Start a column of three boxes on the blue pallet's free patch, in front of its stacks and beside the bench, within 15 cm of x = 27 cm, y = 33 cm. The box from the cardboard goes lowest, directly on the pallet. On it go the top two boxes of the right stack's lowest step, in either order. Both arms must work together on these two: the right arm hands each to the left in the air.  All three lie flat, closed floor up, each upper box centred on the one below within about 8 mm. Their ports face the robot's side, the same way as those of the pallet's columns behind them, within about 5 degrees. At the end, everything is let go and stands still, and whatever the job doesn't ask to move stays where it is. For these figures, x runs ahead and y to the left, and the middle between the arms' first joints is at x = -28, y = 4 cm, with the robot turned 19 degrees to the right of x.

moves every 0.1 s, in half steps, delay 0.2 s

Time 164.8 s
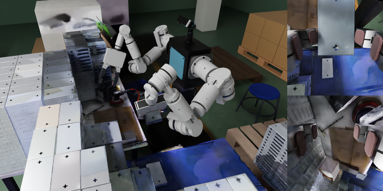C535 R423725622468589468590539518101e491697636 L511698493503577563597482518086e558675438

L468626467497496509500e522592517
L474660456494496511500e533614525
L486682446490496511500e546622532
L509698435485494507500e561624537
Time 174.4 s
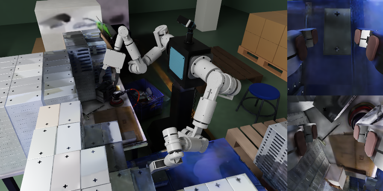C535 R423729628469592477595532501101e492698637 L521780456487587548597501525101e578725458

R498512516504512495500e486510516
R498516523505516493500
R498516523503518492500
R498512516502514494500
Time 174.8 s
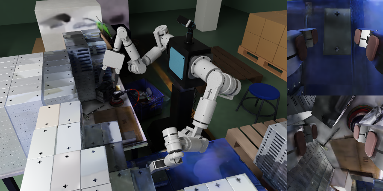C535 R422732631471594483596528491101e491699638 L521780456487587548597501525101e578725458

R499512519504516495500
R499514521504518495500
R499514521502516494500e488508515
R500512517502514494500e486508516
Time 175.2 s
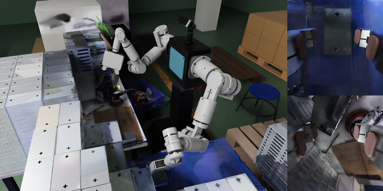C535 R422735636474596489595524479101e490699639 L521780456487587548597501525101e578725458

R497510520501514496500
R498508518501514498500
R498508516500514500500
R499508515501512498500
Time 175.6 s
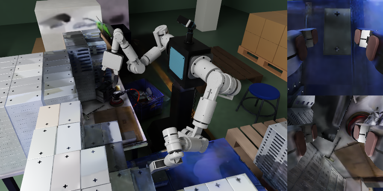C535 R422737640475597492593521469101e489700641 L521780456487587548597501525101e578725458

R500506513501512498500
R499504508500508500500
R499504508500506500500e493510512
R498504510500508500500e491510514
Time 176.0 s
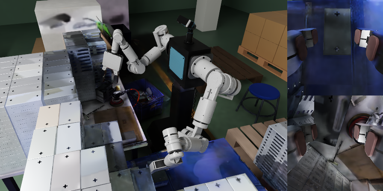C535 R422739643476597495590520460101e489701641 L521780456487587548597501525101e578725458

R497504514502508501500
R498504510502508501500
R499504508500506500500
R500502506500506500500
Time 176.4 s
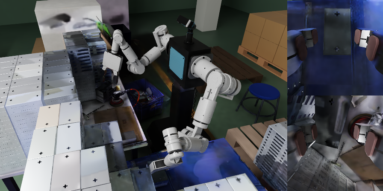C535 R421740645475597497587521455101e488702643 L521780456487587548597501525101e578725458

R500502506500506500500
R500502506500504500500
R500502506500504500500
R499502504
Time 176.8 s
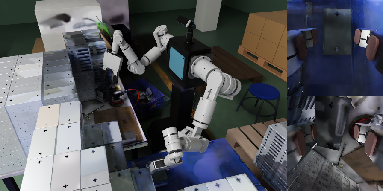C535 R421740646475597498585521452101e488703643 L521780456487587548597501525101e578725458

R499502504500504500500e492504510
R499502504e492504510
R498502506500504500500
R500502504
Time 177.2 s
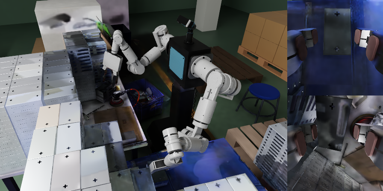C535 R421740647475597499583521449101e488703644 L521780456487587548597501525101e578725458

R500502504500504500500
R500502504
R499502504500504500500
R499502504
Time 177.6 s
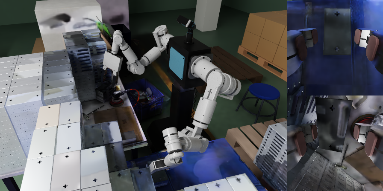C535 R421741648475597499582521447101e487704644 L521780456487587548597501525101e578725458

R500502504500504500500
R500500504
hold
hold
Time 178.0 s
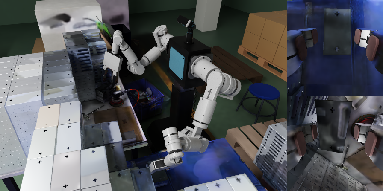C535 R421741649475597500581521445101e487704644 L521780456487587548597501525101e578725458

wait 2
R496510505504504495500
R493520508508506490500
R496514505507502494500
R497512503
R494516504499500497500
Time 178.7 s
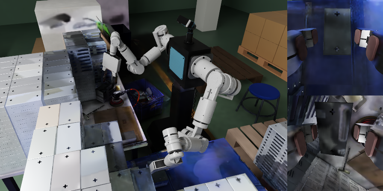C535 R420744650479598504580519443101e487704645 L521780456487587548597501525101e578725458

R498512506
R499512504
R499514502
R501510503
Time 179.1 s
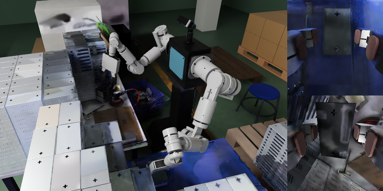C535 R419746651480598504580519443101e486704646 L521780456487587548597501525101e578725458

R500508500
R500510500
R499508502
R497506503
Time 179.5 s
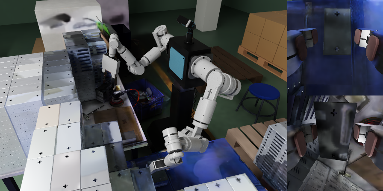C535 R419748651480598504580519443101e487706646 L521780456487587548597501525101e578725458

R495506502
R495504502
R496502499499500497500
R495502496498500495500
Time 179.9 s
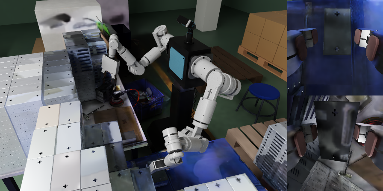C535 R418749652480598504580519443101e487706646 L521780456487587548597501525101e578725458

R494500498
R496502499496500499500
R497502497497500497500
R497502497
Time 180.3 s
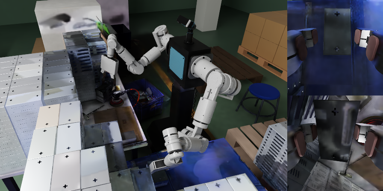C535 R417750651482598502580516442101e486705647 L521780456487587548597501525101e578725458

R498502495497500497500
R500502496
R500502496499500497500
R499502497
